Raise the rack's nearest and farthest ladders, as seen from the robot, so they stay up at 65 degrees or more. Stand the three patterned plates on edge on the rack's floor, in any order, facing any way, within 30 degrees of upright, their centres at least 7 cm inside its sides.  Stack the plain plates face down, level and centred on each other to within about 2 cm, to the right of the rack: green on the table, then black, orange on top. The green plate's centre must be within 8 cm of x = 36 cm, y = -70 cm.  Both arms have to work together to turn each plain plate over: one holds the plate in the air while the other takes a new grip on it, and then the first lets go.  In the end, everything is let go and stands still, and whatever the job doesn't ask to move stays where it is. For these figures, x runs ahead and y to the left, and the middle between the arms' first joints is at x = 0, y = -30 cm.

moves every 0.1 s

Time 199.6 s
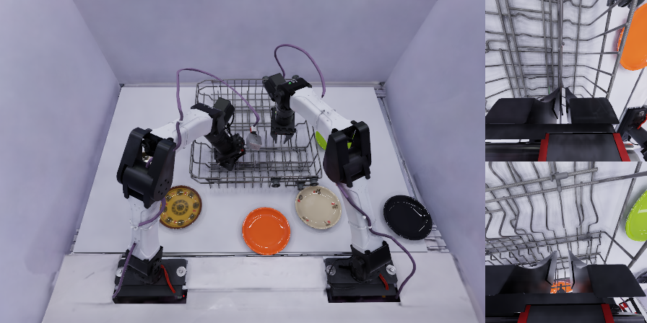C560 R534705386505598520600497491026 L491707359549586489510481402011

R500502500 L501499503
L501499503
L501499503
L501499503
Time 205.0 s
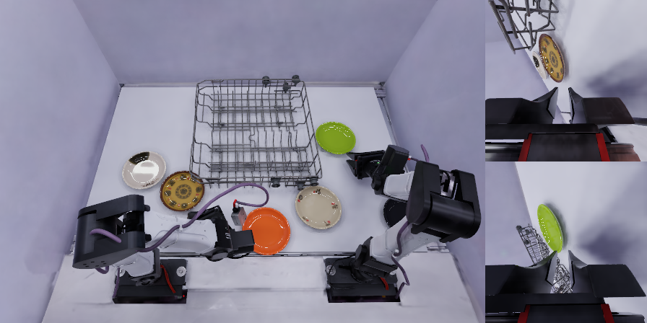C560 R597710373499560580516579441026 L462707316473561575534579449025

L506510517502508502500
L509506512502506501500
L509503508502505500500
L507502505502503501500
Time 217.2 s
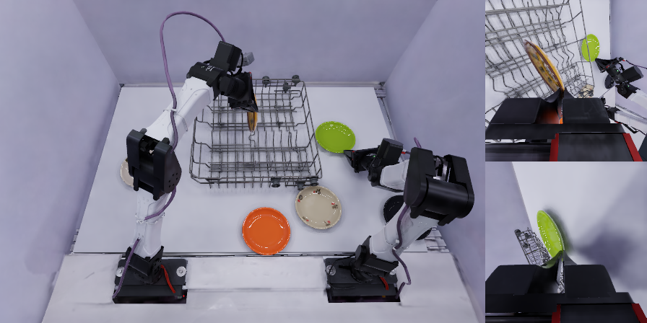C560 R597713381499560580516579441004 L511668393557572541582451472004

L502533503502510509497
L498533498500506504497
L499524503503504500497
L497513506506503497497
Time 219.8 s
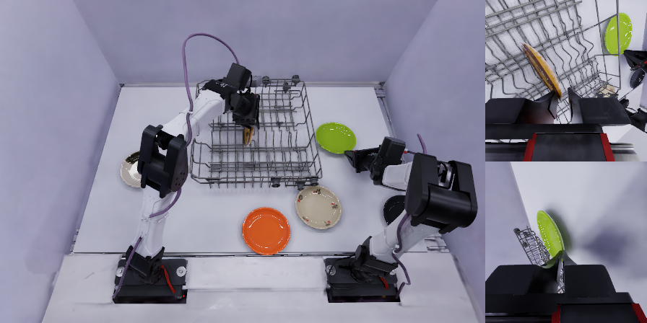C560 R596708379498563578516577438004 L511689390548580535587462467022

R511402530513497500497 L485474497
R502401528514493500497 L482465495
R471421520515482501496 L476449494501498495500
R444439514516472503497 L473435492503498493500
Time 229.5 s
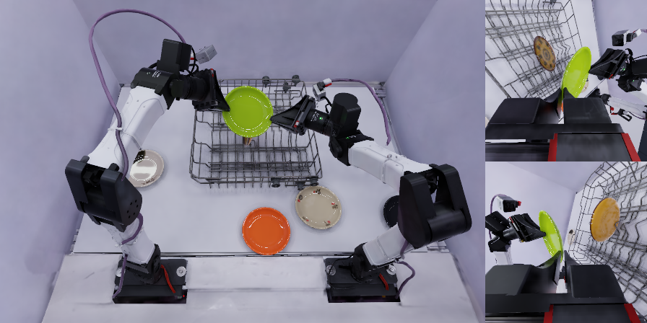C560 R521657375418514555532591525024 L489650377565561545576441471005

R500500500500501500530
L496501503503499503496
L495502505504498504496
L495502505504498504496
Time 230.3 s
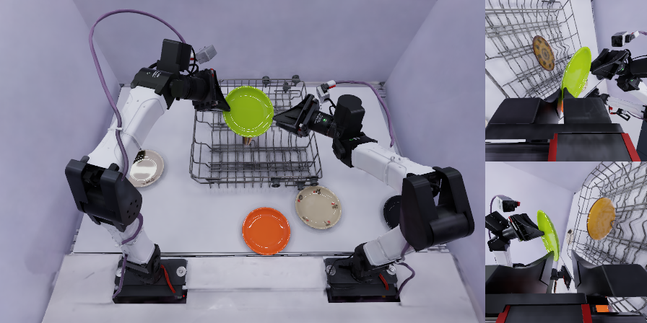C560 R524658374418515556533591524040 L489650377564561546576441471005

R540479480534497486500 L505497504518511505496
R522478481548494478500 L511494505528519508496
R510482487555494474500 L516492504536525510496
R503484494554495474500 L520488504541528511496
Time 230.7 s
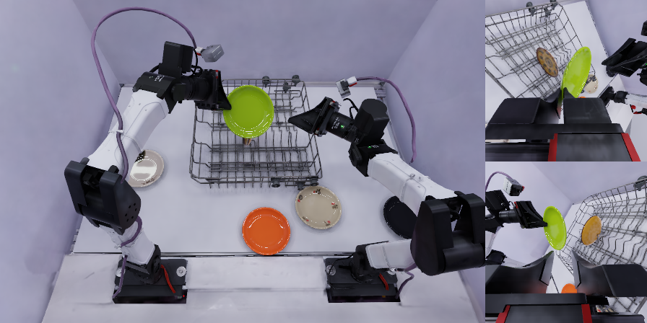C560 R535651370420506559547568557040 L490650379567556550574458448005

R502485498552498476500 L521485504543528511496
R502485499543499481500 L519483503539526509496
R500484499536499485500 L518483502536523508496
R499486498524499490500 L516484501529519506496
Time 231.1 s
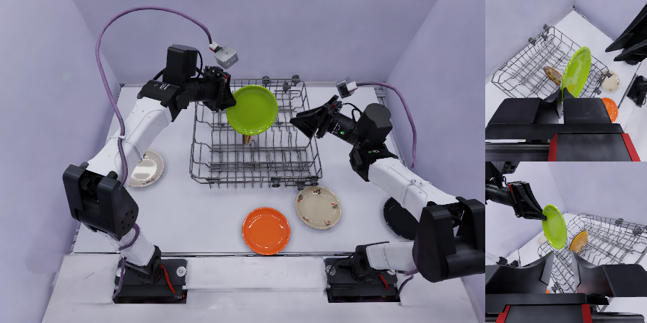C560 R536649370419498559555533577040 L494647381572545552563489423005

R499490498516499494500 L515488499524516504496
R498494497509499497500 L513491497516512502496
R498496496506499498500 L510494495510509500496
R497497496504499499500 L508496494505507499496
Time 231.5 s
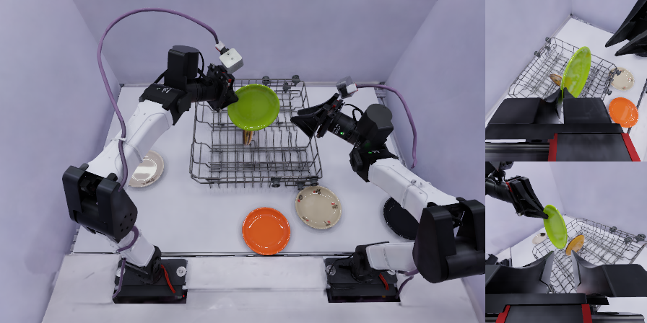C560 R536648370419496558556524579040 L495645383575540553556504418005

R497497496 L508497493503506499496
R497496496 L507498492501505498496
R499497497 L507498492500505498496
R500498499 L506499492500504498496
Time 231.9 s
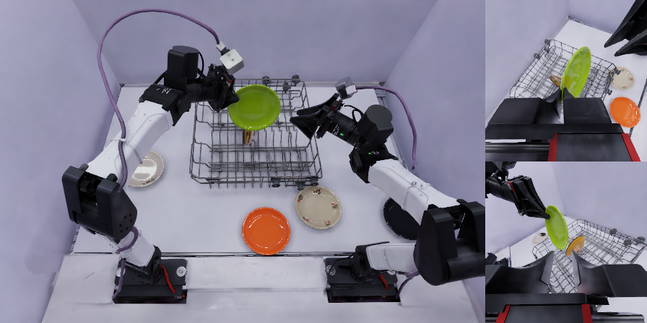C560 R536647369418495558555522580040 L496644382577539551554505416005

L505499494500503499496
L503500497
hold
hold
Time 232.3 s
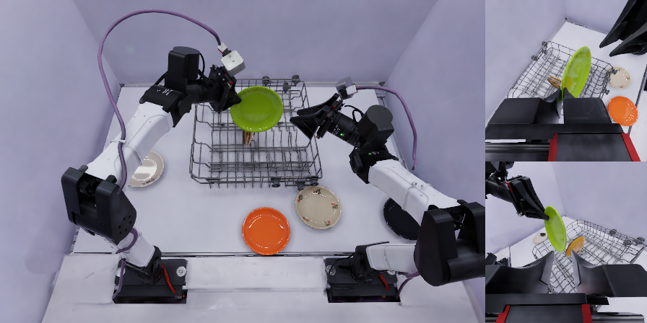C560 R536647369418494558555522580040 L498644381578538550552504415005

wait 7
R492503506498500500500
R484505512
R477507518497500499500
R475503524498501499500
R480495524
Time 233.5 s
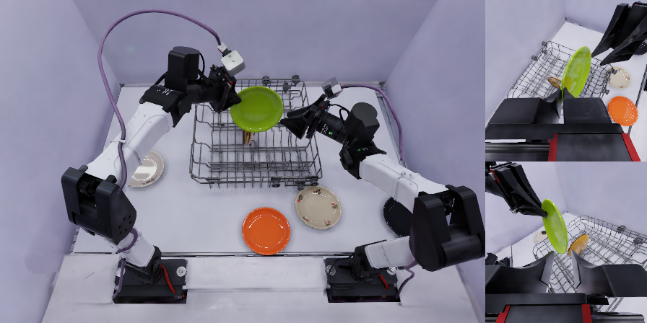C560 R529652372417498555553526581040 L498644381578538550552504415005

R484493522501503500500
R489494518501503500500
R492494515501503499500
R496493511
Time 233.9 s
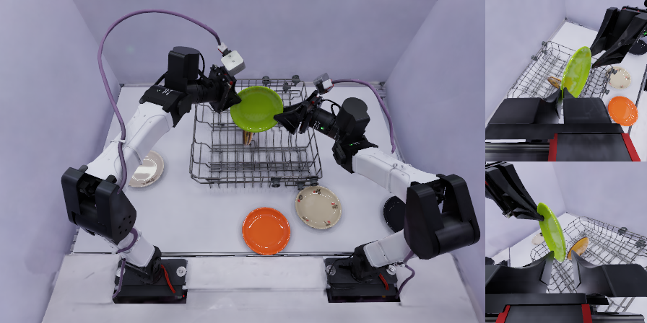C560 R525652376417499556554526580040 L498644381578538550552504415005

R497492509
R498493507
R498493507
R499494506
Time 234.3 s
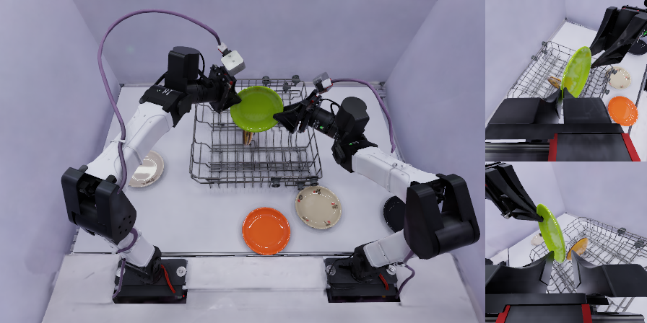C560 R525652376418499557555526580040 L498644381578538550552504415005

R499493506
R499494505
R499498503 L499502500
L499502500
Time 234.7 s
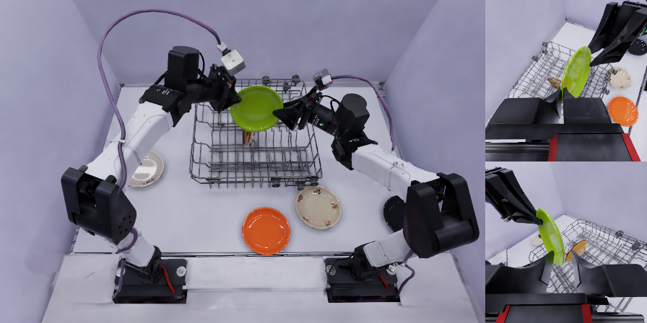C560 R525650378418498558556524579040 L498643381578537550552505415005

R500502501 L499502500
hold
hold
hold
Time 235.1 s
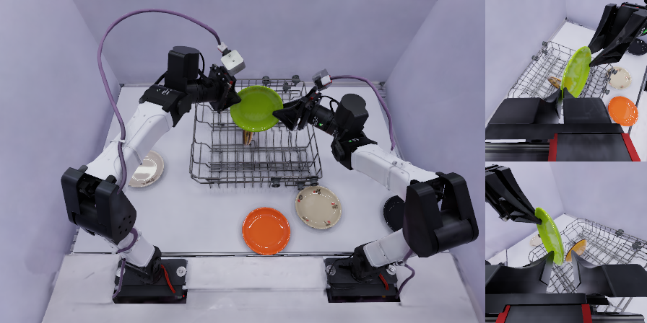C560 R525650378418499558556525579040 L497644381578538550552505415005

hold
R500499500500500501460
R500498500500500501460
R500499500500500501476
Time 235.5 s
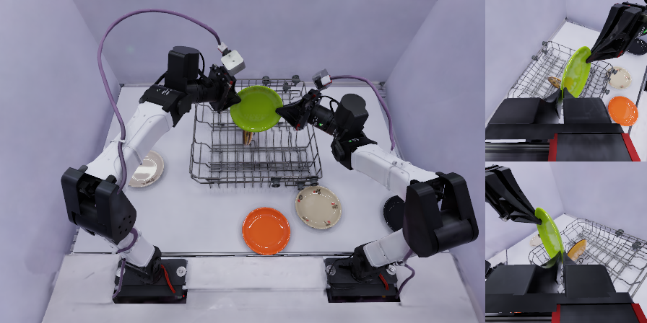C560 R524650378418499558556525579004 L497644381578538550552504415005

hold
hold
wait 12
L501501500500500500522
L500501500500500500522
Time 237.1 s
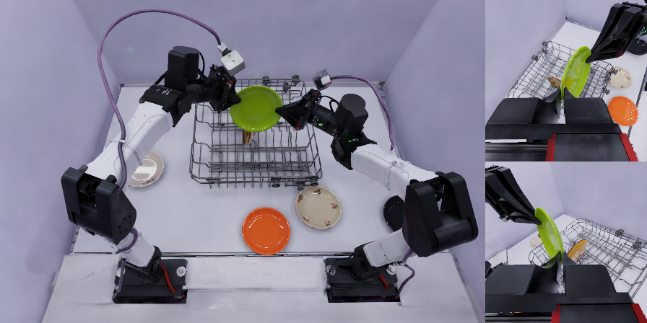C560 R524650378418499558556525579005 L497644381578538550552505415015

L500501500500500500519
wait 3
R500502499
L488492493
L477483486
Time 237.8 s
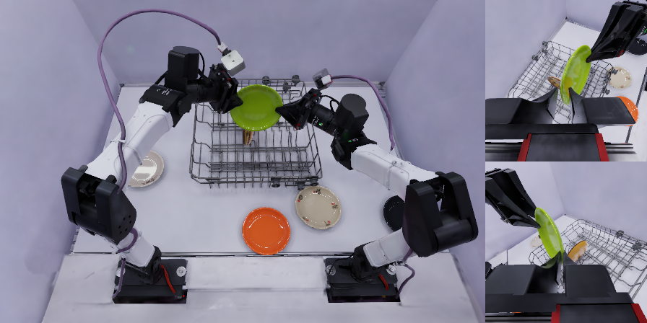C560 R524650378418498558556525579005 L497644381578538550552504415025

R516508504502501497496 L455486481494493498500
R531514510504503495496 L435489476489486496500
R552522514507504492496 L425503475483477492500
R569529517509506489496 L422521479477471490500
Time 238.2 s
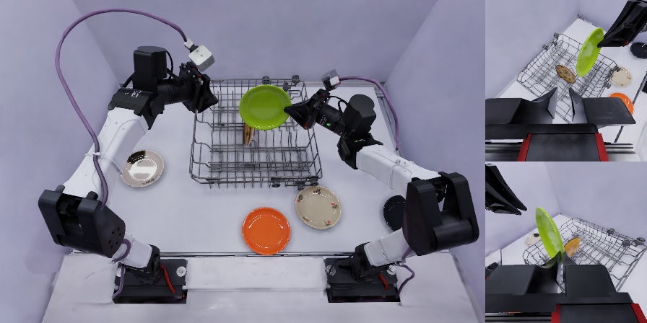C560 R534653381421499562560521577005 L477641378570539560566498425026

R577525516514508484496 L429539479471467486500
R577519513518508480496 L433548480469465484500
R574503512523510472496 L434551477470461482500
R573490511525512466496 L434547474473459481500
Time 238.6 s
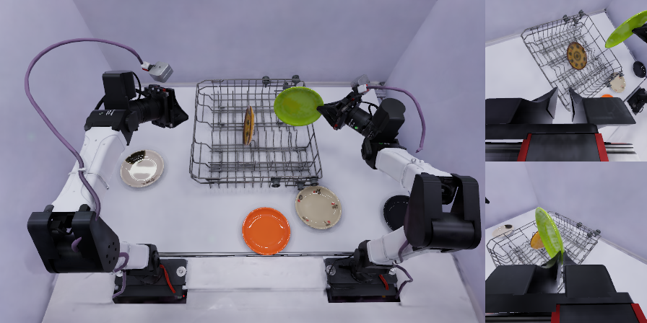C560 R560658388431503572572498569005 L454656372552550569585470457026

R568488504526514459496 L437543470476457480500
R565485498526515455496 L439540469479456479500
R563492491525516450496 L442541467481454478500
R563506485522518447496 L444543465482452477500
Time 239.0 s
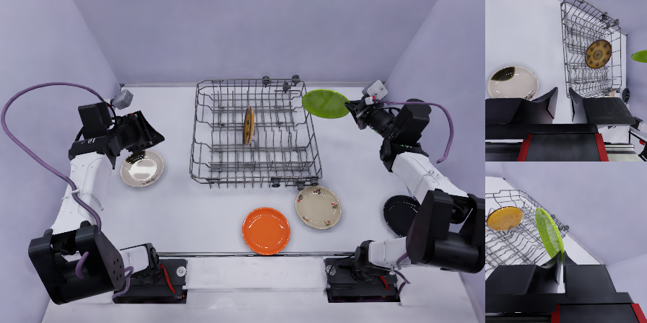C560 R579654387445508583571452551005 L434671362530559575586449506026

R564526476517519444496 L448545461484451477500
R564541469512520441496 L450546459486450477500
R561545464508518439496 L456546457488449477500
R558542462507517437496 L459546456489449477500
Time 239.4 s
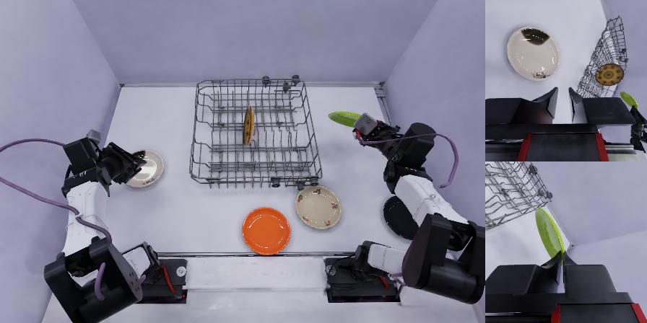C560 R594664379465518592548419534005 L421685349510567574563438548026

R546540467504513446496 L466543459492452478500
R536539474503509455496 L471541462493455480500
R523529486503505469496 L479540475495462484500
R515520494504503480496 L484540485497468487500
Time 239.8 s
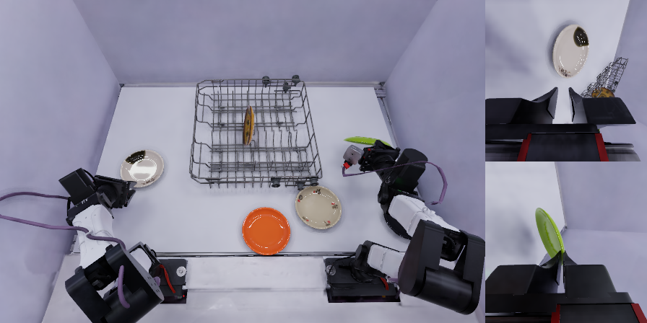C560 R605681369486530594511406532005 L412700336491574566518436575026

R509507500505502488496 L489533499499479492500
R507497502505501492496 L491527507500486496500
R505492501505501495496 L492513510501492499500
R504492501504500496496 L493505508502495501500
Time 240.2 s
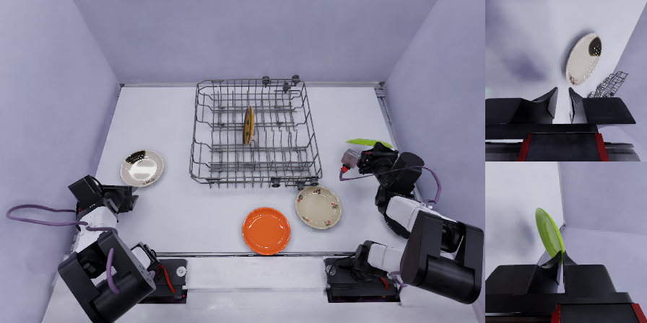C560 R606682369488529595506405530005 L410708336487576563505437577026

R503496500503500497496 L495500504502496502500
R503498499502500497496 L497501501500497501500
R502499499 L499503498
R501502499 L501504498
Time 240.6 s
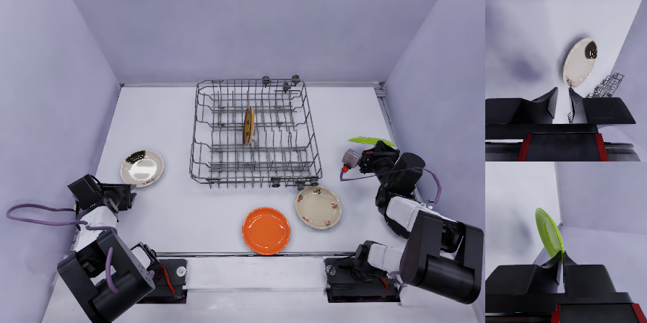C560 R607681369489527596503404527005 L409708337485575564504435576026

R500502499 L501504498
R500502499 L501503498
R500502499 L500502498
hold
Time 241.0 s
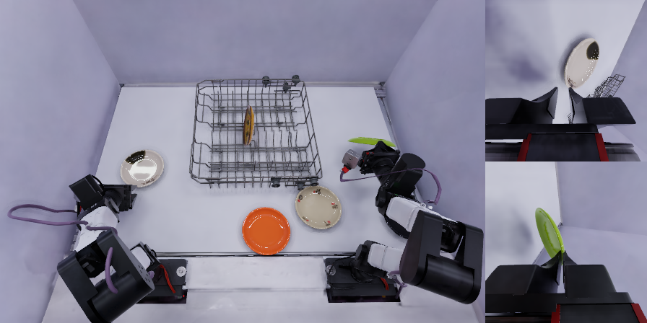C560 R607681369490527596503404527005 L409709337484576563503436577026

hold
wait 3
R498508500500501500496 L489496511502498502500
R498515500500502498496 L478493523505496505500
R498519500500503497496 L479497525505496505500
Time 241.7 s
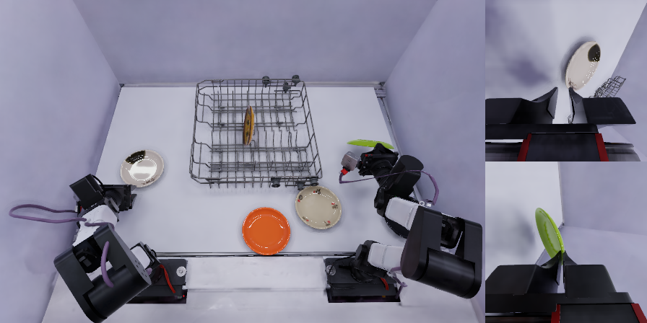C560 R607685368490529595503404529005 L408711338484577562502437578026

R499516501501503496496 L484497527505497505500
R499505503503503495496 L490496526505498505500
R500499504504503495496 L494499525504499503500
R500499502503502497496 L494499524504499503500
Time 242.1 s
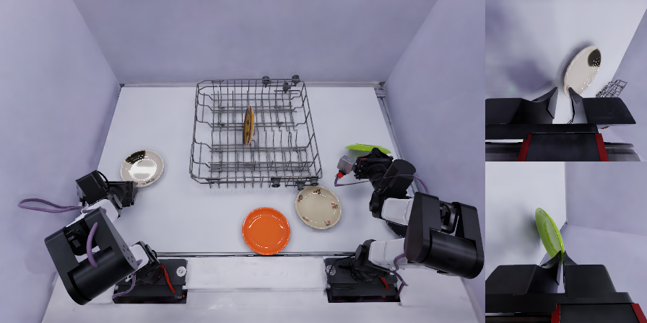C560 R607690368492529595501404529005 L407714342482576562502437578026

R500498502502502498496 L493497523504499502500
R500497501 L492494522504500503500
R500497501 L492492520504500503500
R499497501 L497496514502501501500
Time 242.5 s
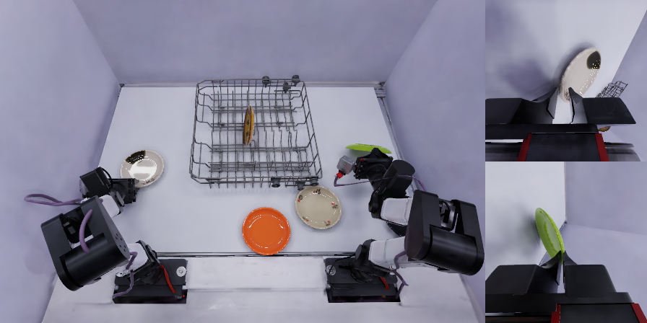C560 R607690368493529596501404529005 L407715346482576563502437577026

R498497502 L502499508501503499500
R498497501 L502499506
R499497501 L502499505
R500498501 L502499504
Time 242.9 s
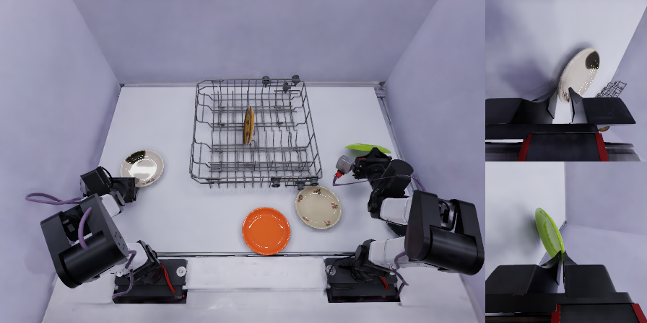C560 R607690369494529596500404529005 L407715346482575563502436577025

R501498501 L502499504
R500498501 L502499504
L501499503
L501499502
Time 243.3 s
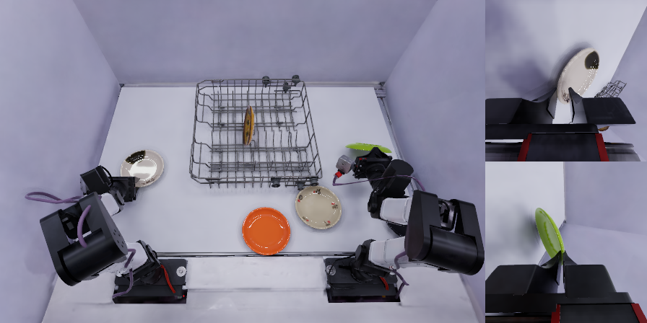C560 R607689369495528596500404528005 L407715347483575564502436577025

hold
hold
hold
hold
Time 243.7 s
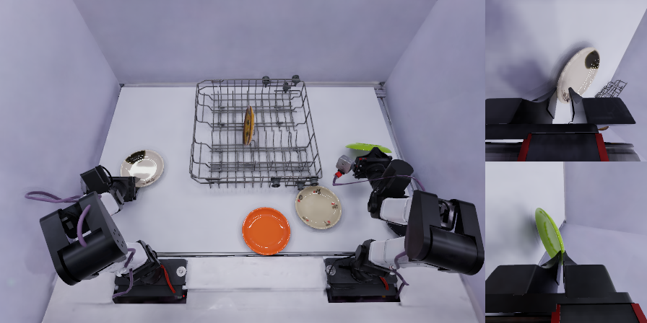C560 R607689369495528596500404528005 L408715347484576563503436577025

hold
hold
L500499501500500500474
L500499501500500500474
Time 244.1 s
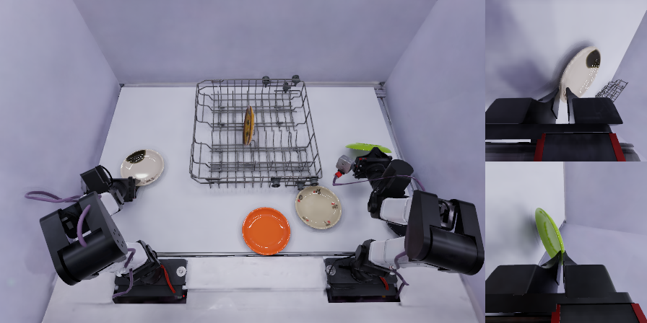C560 R607689369495528596500404528005 L408715347485576564503436577010

L499499501500500500485
L500501498499499500494
L500503497499499500494
L500503497499499500494
L500503497
L500503497
L500503497
L500503497
L500503497
L501503497
L501503497
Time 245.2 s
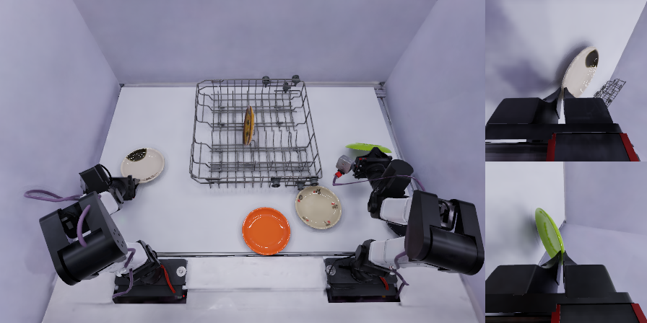C560 R607689369494528596500404528005 L408714348485575565504435576006

L501503497
L501502497
L501502498
L501502498
L501502498
L501502498
L501502498
L501502498
L500502498
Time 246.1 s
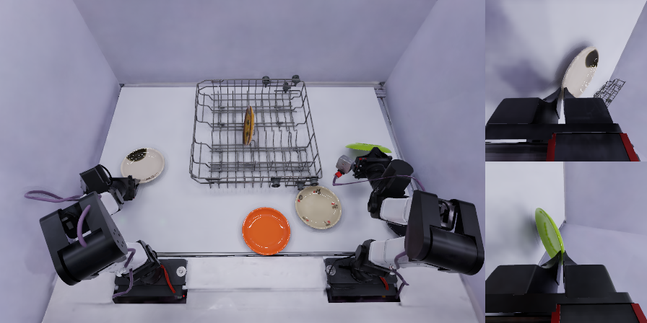C560 R607689369494528596500404528005 L408715348485575565503435576006

L500502498
L500502498
L500502498
L500502498
L500502498
L500502498
L500502498
L500502498
L500502498
R501500497496498503540 L499491501500500501494
R501500495493496506540 L498479505502500501494
R501506489486496507535 L498469510502501503494
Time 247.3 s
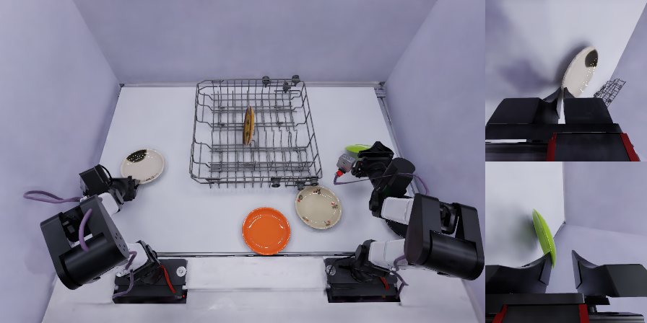C560 R607687369493528596501404529043 L408714347485576563503436577006

R499517482480497507500 L497460517504502504494
R496535475474498507500 L499455524503505507495
R494550470470499507500 L501450529503506509495
R495561468469499507500 L506441535502509513495
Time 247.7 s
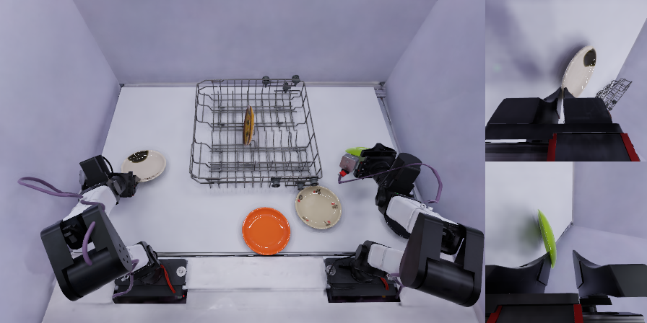C560 R606688366490540591503408540046 L410709346484581557505443582005

R496565468469500506500 L509434538501510516495
R498558472474500505500 L516423536498513519495
R499552476478501504500 L522416531496514522495
R500540481484501503500 L527409527495514523495
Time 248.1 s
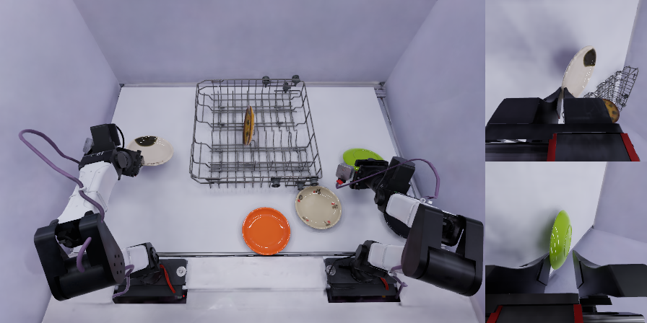C560 R605704360487560579506421561046 L418690355479583552530455584005

R502530485488501502500 L530409524494512523495
R501521485491501502500 L531416526494510521495
R501516483493501502500 L532424529494508519495
R500512477494501502500 L536434537496506516495
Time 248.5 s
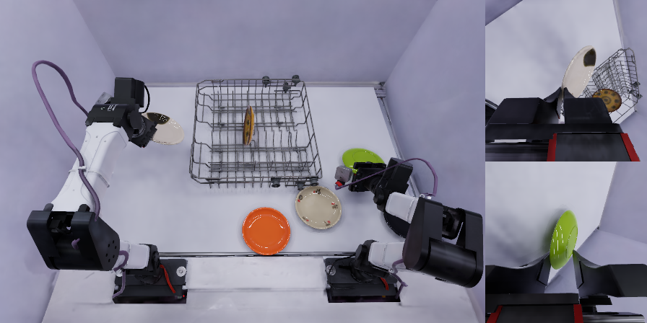C560 R605707359487563577506423564046 L430666363469582548552472581005

R499511470494501502500 L541440544498504514495
R496506464494501502500 L550452549501505516495
R493505460493500503500 L558463550503507519495
R493499463490501506500 L565478543504514528495
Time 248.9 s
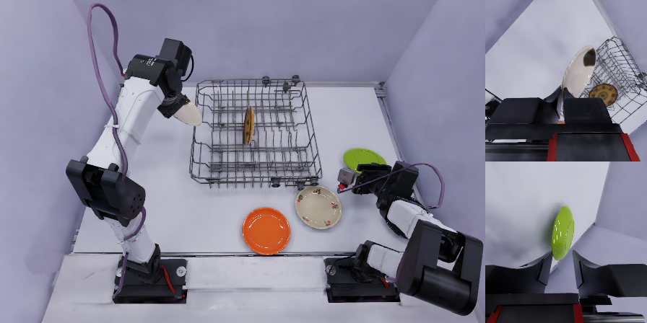C560 R606701355490560579505421561046 L448655377460578547567489574005

R493496465487503508500 L568486539505519536495
R496499474477513517500 L568493530506523543495
R500497484470523524500 L567494526508525547495
R504504486463536528500 L550502520510519539495
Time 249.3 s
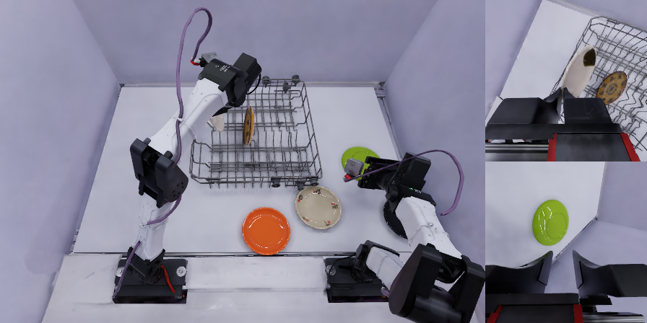C560 R608691355493566575519427566046 L472660383446561558583525550005

R503514480458545530500 L536506519512513529495
R500525467455553527500 L518513518512506513495
R500527459455558524500 L508519518510502503495
R500525453457561516500 L507510518511500497495
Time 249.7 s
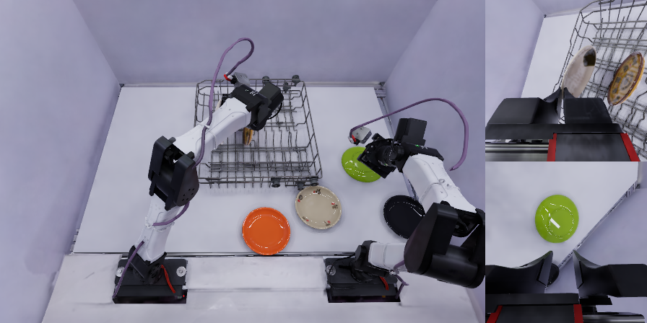C560 R609692357501586551562459567046 L477672382441551563580548537005

R500521449458563510500 L509493518513499493495
R499516449461565502500 L510479519516499490495
R499511450464566496500 L508477517515498491495
R500507452468566486500 L507477516514498491495
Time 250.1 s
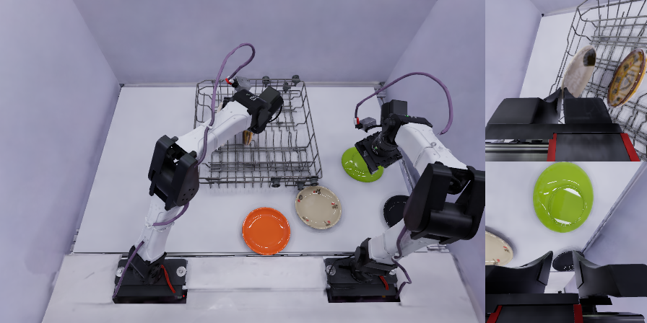C560 R609696354516597519592478532046 L478674383441550563580547537005

R501503453470565479500 L506477514513498492495
R505502455476562470500 L506478514513498492495
R508501457479558462500 L505479512511499493495
R515504456486552455500 L504482509509499494495
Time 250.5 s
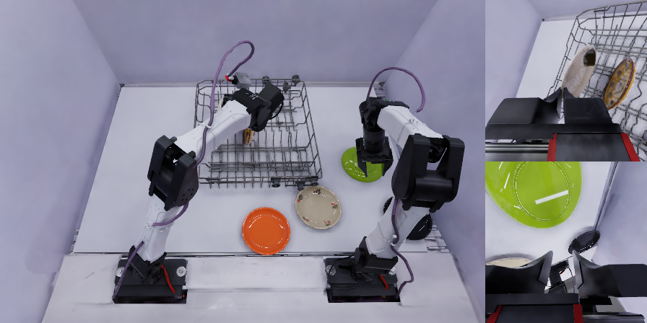C560 R609700350539591487590459484046 L479671385442548566581541541005

R519504457490546450500 L502487506506499495495
R526508456494535452500 L502494503503500498495
R531509458497526455500
R531507460496516467500 L501505499
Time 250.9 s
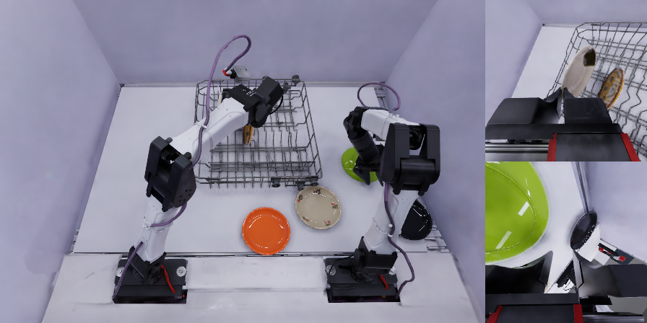C560 R613706344563572469558431458046 L480667387444546569583535544005

R528507460493509478500 L500506498
R521502468492504487500 L500506498
R516497474492503491500 L500506498
R512493477491502493500 L500506498
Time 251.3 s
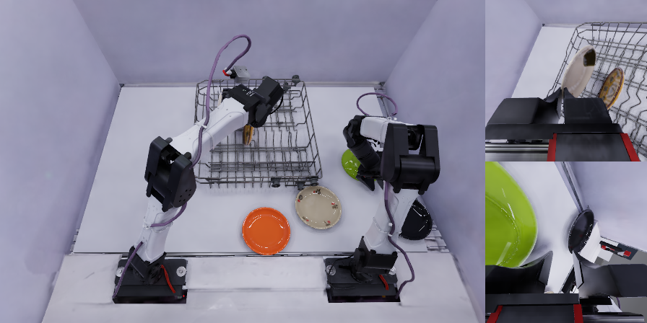C560 R617709341568566468549426453046 L480667387444546569583535544005

R510492476490501494500 L500506498
R509492475489501495500 L500506498
R509492475488501495500 L500505499
R507491477489501496500 L500503499
